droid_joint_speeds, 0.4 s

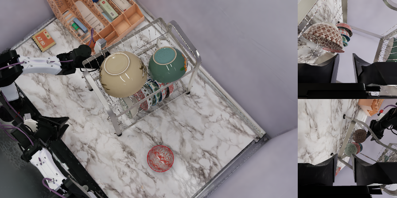R joints 92 92 66 -34 48 -41, 123 38 170, 72 35 -60, 51 32 80, 38. L joints -19 103 57 26 15 -98, 453 63 169, 76 -55 -35, 40 -2 92, 40. Camera 222 -401 1592, 16 19 -97, 75 -66 0

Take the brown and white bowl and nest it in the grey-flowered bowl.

[0.00, 0.00, 0.00, 0.00, 0.00, 0.00, 0.55, 0.01, 0.00, 0.00, 0.00, 0.01, 0.01, 0.51]
